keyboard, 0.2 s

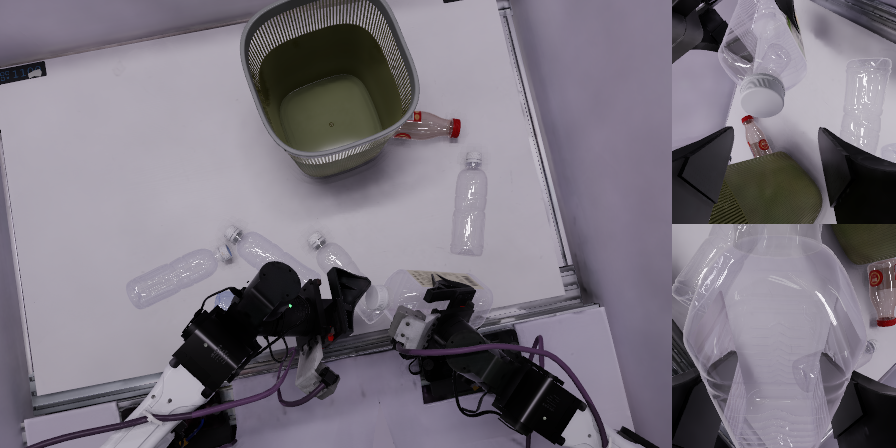R 150 853 -51, -55 65 53, 31 -43 85, 72. L 20 784 -48, 85 53 -8, -49 72 -49, 76. Camera 1030, 0 100 9, 100 0 0

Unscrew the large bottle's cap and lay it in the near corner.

R> x15 L> d15 f7 s2
